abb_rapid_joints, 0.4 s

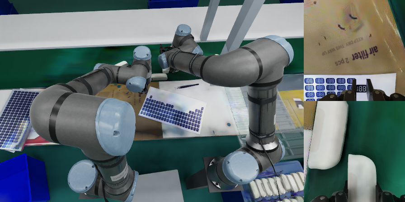R joints -65 -126 -92 -49 99 -73, 648 -107 8, -3 16 -99, 99 13 0, 39. L joints -103 -103 -116 -50 90 -82, 457 58 65, 1 0 -100, 93 -38 0, 18. Camera -82 36 949, 47 -1 -88, -5 -100 -1
T_ROB_R: MoveAbsJ [-65.4,-126.3,-91.9,-49.4,98.7,-73.1], vmax, fine, tool0;
T_ROB_R: g_MoveTo 39.1;
T_ROB_L: MoveAbsJ [-103.4,-103.4,-116.1,-50.3,89.9,-81.5], vmax, fine, tool0;
T_ROB_L: g_MoveTo 18.0;

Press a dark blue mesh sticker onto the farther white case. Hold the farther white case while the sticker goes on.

T_ROB_R: MoveAbsJ [-65.4,-125.3,-91.5,-50.7,98.7,-73.1], vmax, fine, tool0;
T_ROB_R: g_MoveTo 0.0;
T_ROB_L: g_MoveTo 0.2;
